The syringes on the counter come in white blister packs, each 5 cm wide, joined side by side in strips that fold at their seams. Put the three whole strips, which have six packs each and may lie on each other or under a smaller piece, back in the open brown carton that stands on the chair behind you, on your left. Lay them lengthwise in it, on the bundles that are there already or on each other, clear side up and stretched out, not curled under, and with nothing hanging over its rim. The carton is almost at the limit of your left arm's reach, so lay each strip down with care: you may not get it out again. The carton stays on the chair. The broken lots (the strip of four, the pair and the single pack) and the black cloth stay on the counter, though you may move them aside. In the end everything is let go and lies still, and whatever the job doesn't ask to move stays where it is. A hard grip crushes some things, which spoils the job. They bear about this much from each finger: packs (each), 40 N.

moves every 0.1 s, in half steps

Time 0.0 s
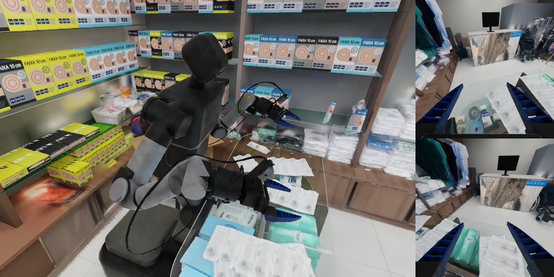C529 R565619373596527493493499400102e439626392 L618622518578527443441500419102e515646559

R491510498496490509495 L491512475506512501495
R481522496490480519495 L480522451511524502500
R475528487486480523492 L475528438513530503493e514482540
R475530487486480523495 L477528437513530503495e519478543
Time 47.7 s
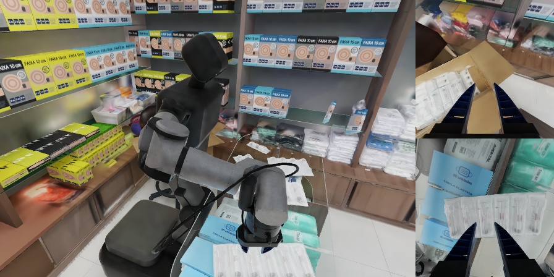C529 R537658361501598521600500496042e478568364 L510671667508574567599500488043e467629568

L747404432518594500500e517498521
L746396396523600503500e519498521
L733394362527602505500e521498522
L709396334531600504500e521496522
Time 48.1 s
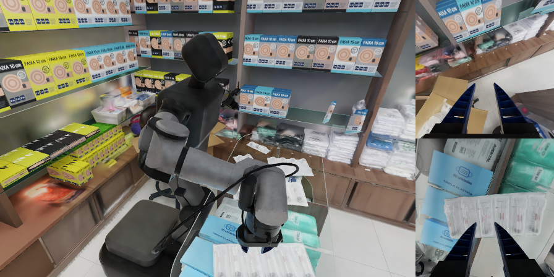C529 R537658361501598521600500496042e478568364 L559650644552564557566512426043e471628573

L672402315533594501500e519496521
L636412310535588499500e516496519
L600426322533578499500e516496517
L568442343528564498500e515498515
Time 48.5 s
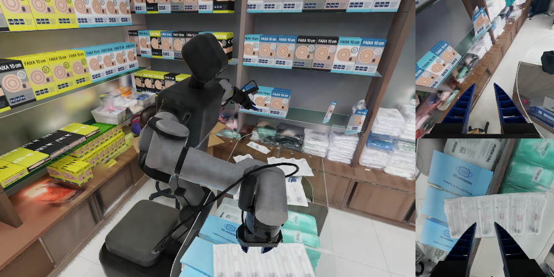C529 R537658361501598521600500496042e478568364 L585634607579554530513533407043e474628577

L542458379522548498500e512498510
L522476428512528498500e507498507
L508490472506510499500e503500504
L501496496
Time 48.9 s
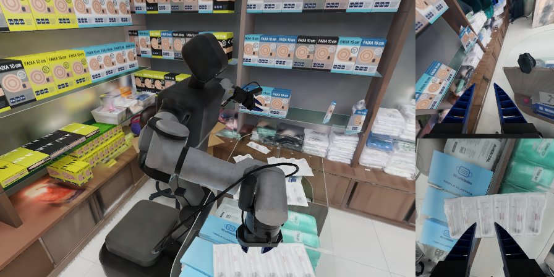C529 R537658361501598521600500496042e478568364 L589629594584551520497541409043e475627578

L500498500
hold
hold
L503502495498500500500e504502499
L514512481492506500500e512508500
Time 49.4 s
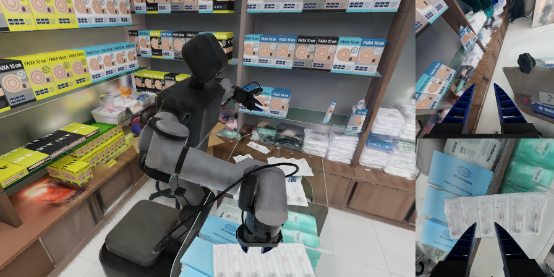C529 R537658361501598521600500496042e478568364 L589630593584551519496540408043e476628578

L532524457486512501500e526516499
L545536431480518502500e540524498
L557542402476524501500e552530495
L565546378472530502500e563534491
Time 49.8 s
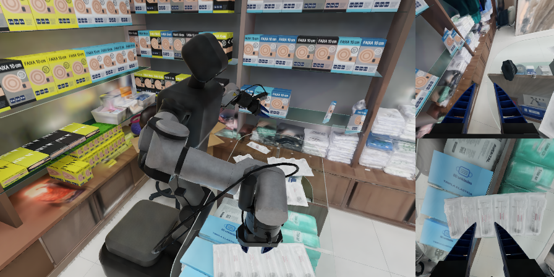C529 R537658361501598521600500496042e478568364 L599637577584554500483526405043e484633577

L569544351468536505500e578534490
L568538327469542506500e589534486
L560532304471546506500e596530480
L548522286471550506500e601526473
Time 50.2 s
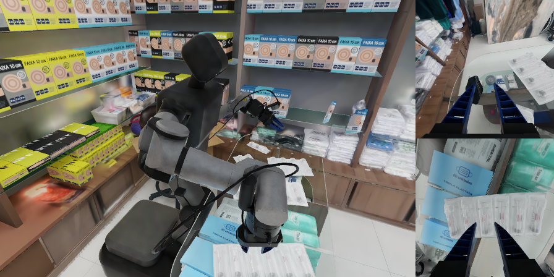C529 R537658361501598521600500496042e478568364 L611645542576553463454505411043e502639574

L533514273475556507500e606518470
L516504270481558506500e613510464
L494500273487560507500e612500460
L475498281493560506500e612492457
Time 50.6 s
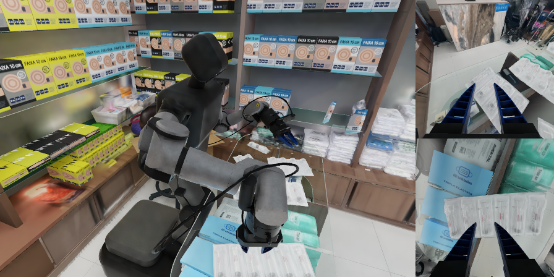C529 R537658361501598521600500496042e478568364 L612646496551550430423492437043e523640567

L458498298499558504500e607482455
L446502319505556503500e603474454
L439508343511552502500e597466453
L438516368516548501500e588460453
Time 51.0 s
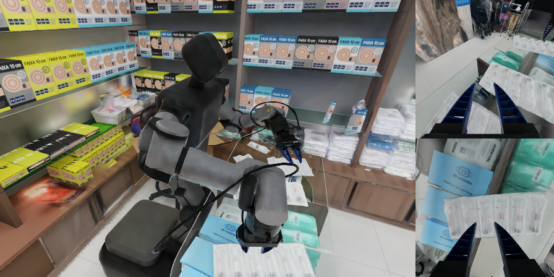C529 R537658361501598521600500496042e478568364 L601648461520555419405491470043e543635558

L441522394520544498500e581454455
L448526419522538498500e571452459
L459530441522532496500e560452463
L469530459521526494500e550454467
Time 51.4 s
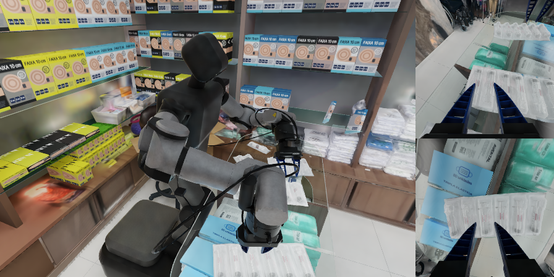C529 R537658361501598521600500496042e478568364 L591653446501566425400496495043e556626550

L480528473521522494500e543456471
L489524484519518494500e536460474
L496520493515512495500e527466480
L497516496511508496500e518476486
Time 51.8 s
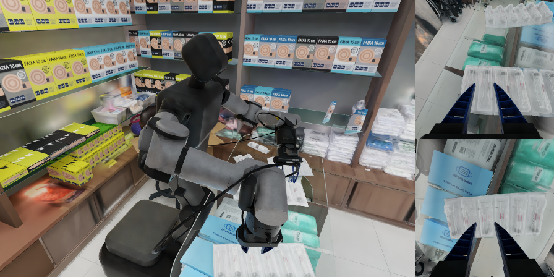C529 R537658361501598521600500496042e478568364 L589658443496575434400499506043e563619546

L500510498508504498500e511486492
Le505494495
hold
hold
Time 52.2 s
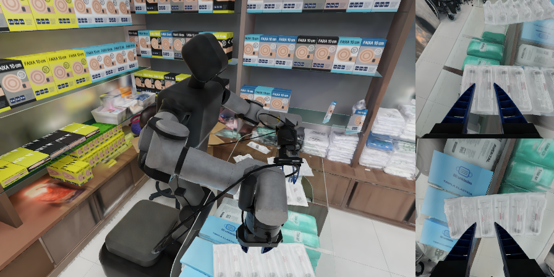C529 R537658361501598521600500496042e478568364 L589659443495577436400500507043e564617545

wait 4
R504520499500496500500 L498520498500504500500
R505536497500492500500 L498534498500506500500
R502542500500492500500 L496540499500506500500
R498524500 L498522498
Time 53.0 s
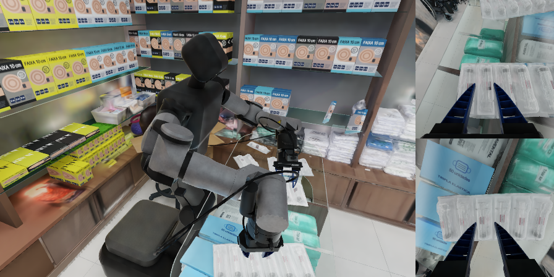C529 R538664360501598521600499501042e480570364 L588664442493577436401500511043e563619544

R496520501 L498518498
R498522500 L500518498
R498524500 L498522500
R498518500 L500518500
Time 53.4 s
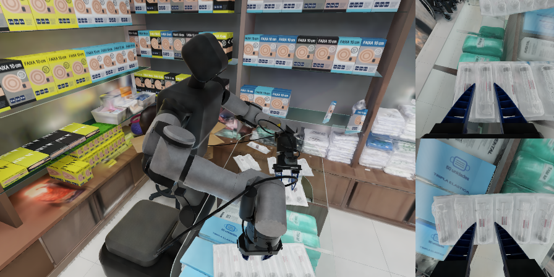C529 R538667360501598521600499501042e480571364 L588668442493577436401500511043e562620544

R498516500 L500516500
R498516500 L500514500
R498516500 L500514500
R498516500 L500514500
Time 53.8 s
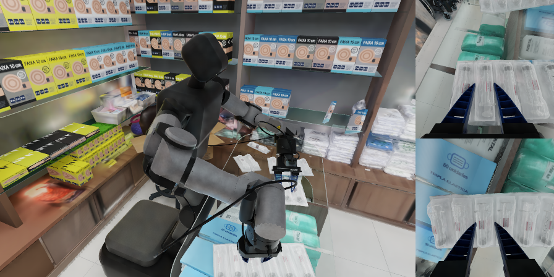C529 R538670360501598521600499501042e481573364 L588670442493577436401500511043e562621543

R498510500 L500510500
R498506500500500502460 L500504500500500500460
R498504500500500502460 L502502500500500500460
R498502500500500500469 L500502500500500500468
